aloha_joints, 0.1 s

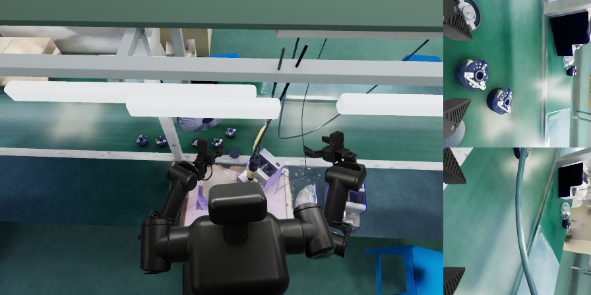R joints 2 -23 -35 -120 10 56 67, 488 -451 156, 77 29 -57, 37 -93 2, 108. L joints -15 17 -24 -113 39 55 27, 561 45 74, 79 -24 -57, -26 -96 4, 82. Camera -128 41 1204, 51 -3 -86, -8 -100 -1
[-0.263, 0.296, -0.417, -1.969, 0.687, 0.962, 0.479, 0.76, 0.030, -0.402, -0.605, -2.096, 0.183, 0.971, 1.177, 1.00]

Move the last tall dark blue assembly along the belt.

[-0.395, 0.258, -0.481, -1.841, 0.709, 0.988, 0.465, 0.76, 0.030, -0.402, -0.605, -2.096, 0.183, 0.971, 1.177, 1.00]
